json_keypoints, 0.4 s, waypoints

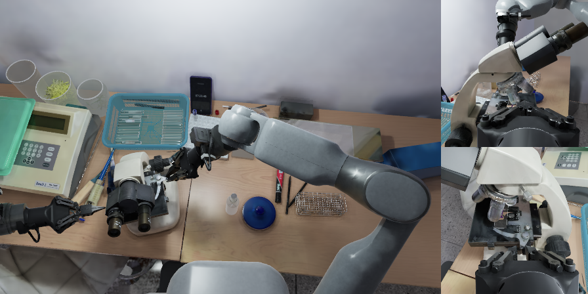R 402 129 190, -17 63 -76, 97 26 0, 16. L 292 286 244, 25 -93 -25, -97 -26 0, 0. Camera 65 -24 1069, 45 0 -89, 2 -100 1
{"right": {"points": [421.7, 53.1, 281.0, 384.3, 124.6, 190.3, 419.4, 133.9, 190.4]}, "left": {"points": [261.5, 398.4, 274.6, 282.4, 283.7, 244.4, 301.7, 289.0, 244.4]}}

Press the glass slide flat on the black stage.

{"right": {"points": [402.9, 50.3, 286.7, 371.4, 130.4, 202.5, 390.8, 135.5, 202.6]}}
